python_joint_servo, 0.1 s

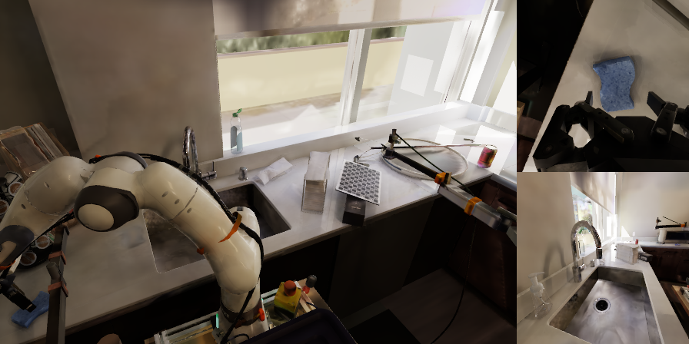R joints 69 42 -1 -87 -9 119 130, 284 605 49, 7 -20 -98, 84 54 -4, 89. Camera -554 176 904, 78 -33 -53, -38 -92 0
arm.servo_j([1.200, 0.734, -0.026, -1.520, -0.164, 2.080, 2.262])
arm.gripper.move(0.089)

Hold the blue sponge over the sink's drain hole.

arm.servo_j([1.192, 0.749, -0.024, -1.539, -0.165, 2.112, 2.239])
